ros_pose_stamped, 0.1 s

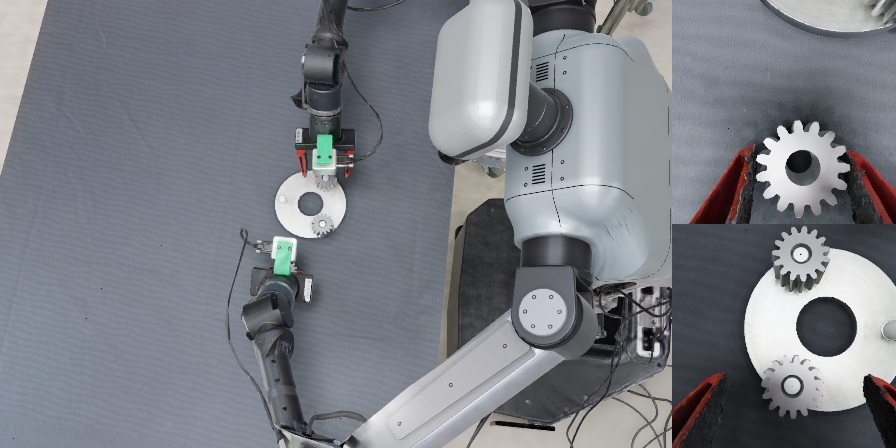R 333 -72 73, -4 50 -87, 100 9 0, 68. L 386 126 16, -1 -51 -86, -100 2 0, 42. Camera 263 444 1408, 3 -29 -96, -99 -11 0
right_pose: {position: {x: 0.3326, y: -0.0718, z: 0.0730}, orientation: {x: -0.652, y: -0.712, z: -0.175, w: 0.192}}
right_gripper: {position: 0.0677}
left_pose: {position: {x: 0.3857, y: 0.1255, z: 0.0162}, orientation: {x: 0.675, y: -0.690, z: 0.183, w: 0.188}}
left_gripper: {position: 0.0419}

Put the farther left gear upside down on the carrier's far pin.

right_gripper: {position: 0.0674}
left_gripper: {position: 0.0272}
